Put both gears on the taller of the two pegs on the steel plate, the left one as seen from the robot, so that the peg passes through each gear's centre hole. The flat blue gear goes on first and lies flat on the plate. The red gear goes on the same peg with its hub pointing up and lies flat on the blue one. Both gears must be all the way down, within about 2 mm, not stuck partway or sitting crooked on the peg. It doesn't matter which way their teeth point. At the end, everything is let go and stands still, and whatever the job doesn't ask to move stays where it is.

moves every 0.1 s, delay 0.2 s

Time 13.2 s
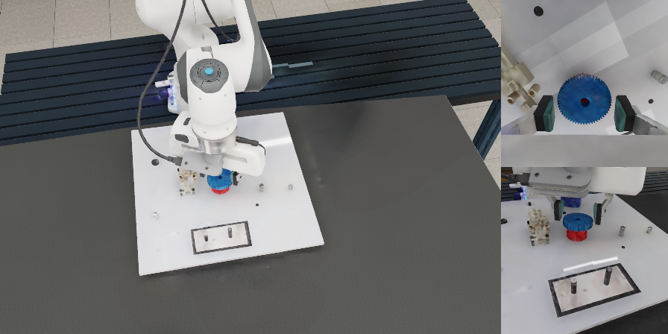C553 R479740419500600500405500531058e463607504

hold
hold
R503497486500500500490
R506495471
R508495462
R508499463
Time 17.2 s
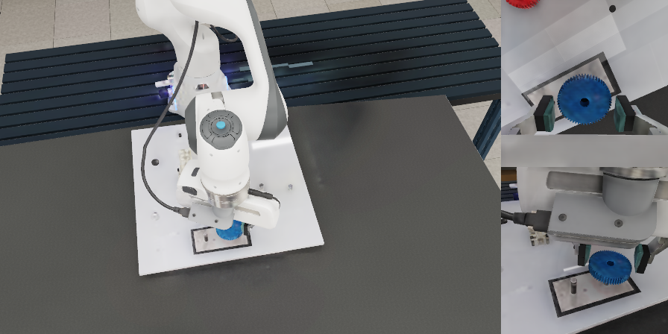C553 R485740387500600500405500531057e468613479

hold
hold
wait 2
R500506500
R500510500
R500512500
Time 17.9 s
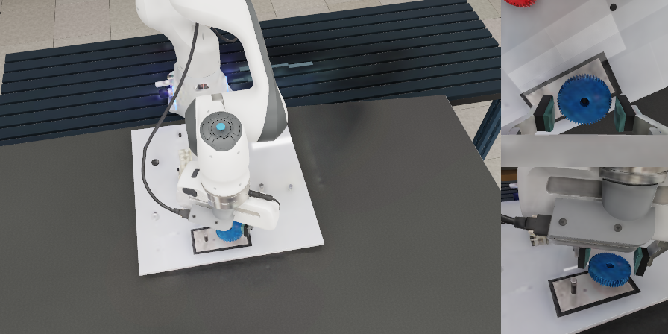C553 R485741387500600500405500531057e468613478

R500510500
R500507500
R500507500
R500508500
R500507500
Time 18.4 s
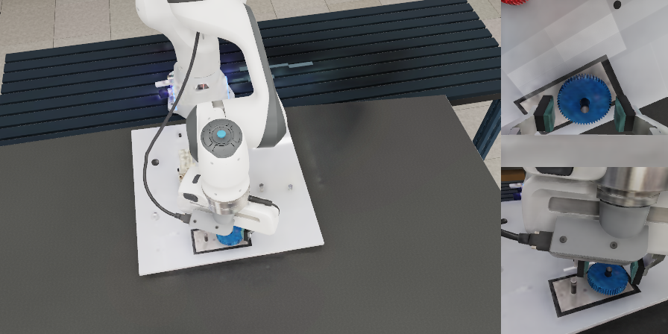C553 R485746387500600500405500531057e469615476

R500504500
R500502500
R500502500
R500502500
R500502500
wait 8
R500502500500500500514
R500502500500500500511
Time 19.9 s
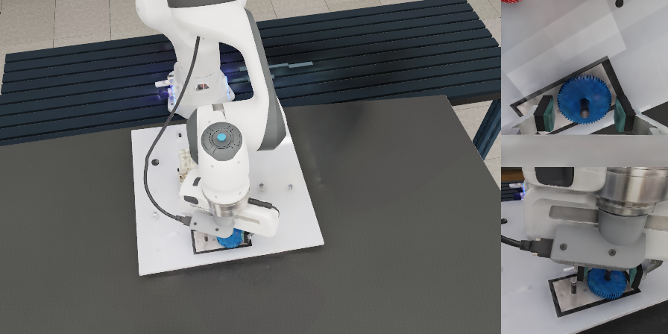C553 R485747387500600500405500531057e469615474

R500501500500500500507
R500497500
R500497500
hold
hold
